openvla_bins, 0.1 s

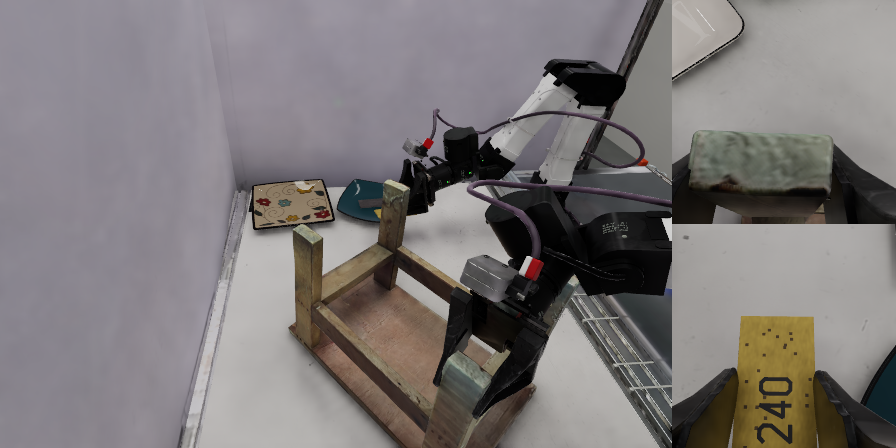R 138 -40 934, -93 36 -9, -30 -57 77, 37. L 138 184 438, -69 65 -32, -68 -43 59, 48. Camera 644, 0 -79 -61

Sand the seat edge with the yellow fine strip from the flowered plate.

137 140 120 127 125 127 0 128 128 128 128 128 128 15
